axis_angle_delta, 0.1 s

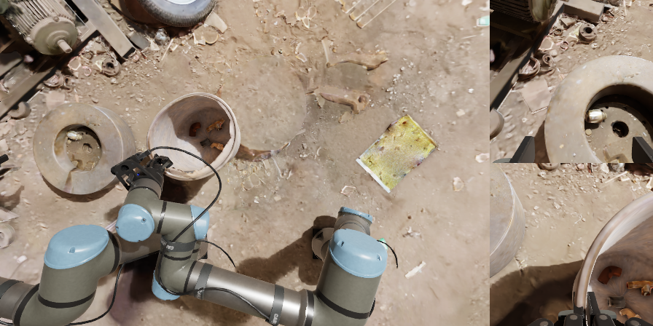R 405 328 323, 42 19 -89, 48 -88 4, 7. L 440 843 328, 50 -28 -82, -46 -89 3, 87. Camera 451 17 1110, -8 4 -100, -1 -100 -4

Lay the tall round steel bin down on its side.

right position: -0.1 0.2 0.0; rotation: 0.99 -0.05 -0.11 0.7; gripper: 0.0
left position: 0.0 0.0 0.0; rotation: -0.02 -0.88 -0.47 0.1
